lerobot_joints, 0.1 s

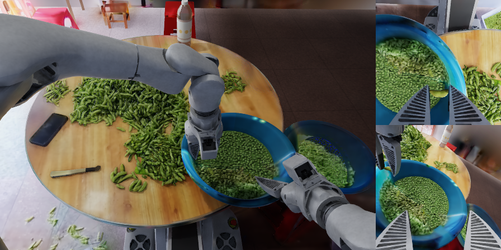R joints -139 -62 65 -168 114 -64 -56, 363 -259 231, 76 2 -65, 34 -86 37, 119. L joints -33 15 120 -99 -14 -11 -60, 451 -59 172, 9 -7 -99, -7 99 -7, 40. Camera 37 20 825, 63 -4 -77, -3 -100 3
{"right_j1.pos": -138.9, "right_j2.pos": -62.0, "right_j3.pos": 65.2, "right_j4.pos": -167.9, "right_j5.pos": 114.4, "right_j6.pos": -63.5, "right_j7.pos": -56.2, "right_grip.pos": 99, "left_j1.pos": -32.7, "left_j2.pos": 14.8, "left_j3.pos": 119.7, "left_j4.pos": -98.6, "left_j5.pos": -14.0, "left_j6.pos": -10.8, "left_j7.pos": -60.3, "left_grip.pos": 33}

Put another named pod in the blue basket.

{"right_j1.pos": -138.9, "right_j2.pos": -62.0, "right_j3.pos": 65.2, "right_j4.pos": -167.9, "right_j5.pos": 114.4, "right_j6.pos": -63.5, "right_j7.pos": -56.2, "right_grip.pos": 99, "left_j1.pos": -28.8, "left_j2.pos": 11.2, "left_j3.pos": 120.4, "left_j4.pos": -94.8, "left_j5.pos": -12.7, "left_j6.pos": -7.8, "left_j7.pos": -58.0, "left_grip.pos": 32}
